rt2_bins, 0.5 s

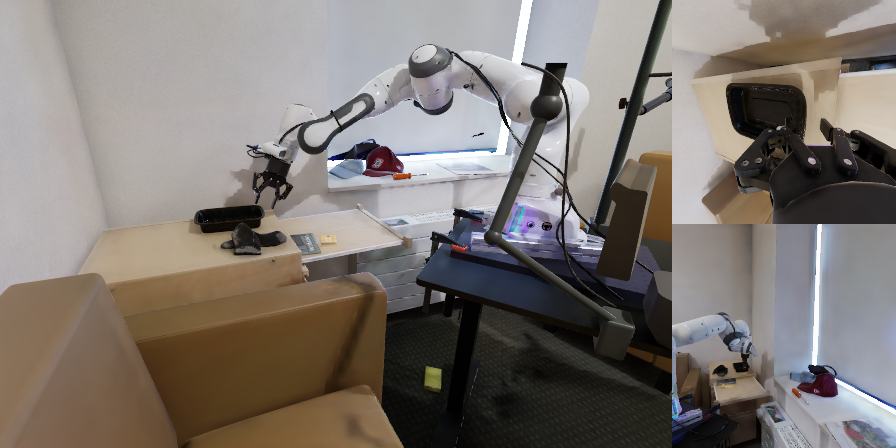R 777 188 62, 25 31 -92, -60 -70 -40, 52. Camera -26 1028 428, 49 -80 -36, -85 -52 0

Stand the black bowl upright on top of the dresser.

0 128 128 126 128 128 128 100
